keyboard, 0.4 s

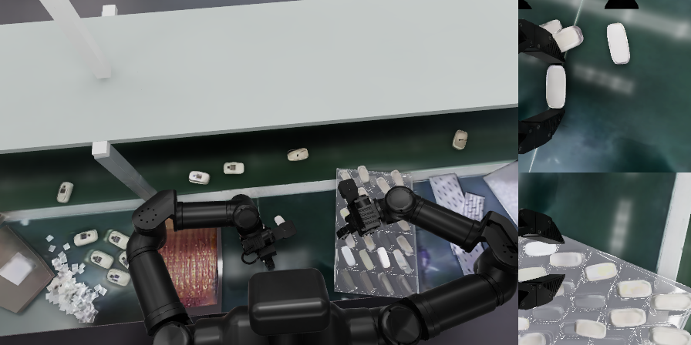R 305 1191 218, 3 100 -7, 95 -1 30, 51. L 7 1263 165, 1 100 0, 39 0 -92, 77. Camera 1265, -1 94 35, 100 1 0

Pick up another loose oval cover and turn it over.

L> x11
